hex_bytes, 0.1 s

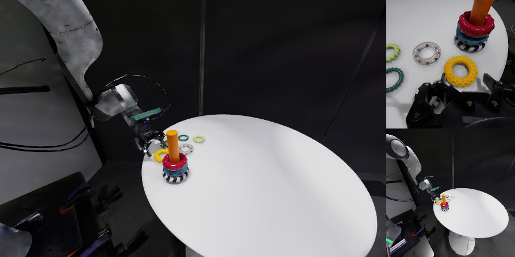R -166 400 511, 57 70 -43, -59 -1 -81, 88. Camera 428, -1 48 88, 100 2 0

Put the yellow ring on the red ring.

82E801831800800800000
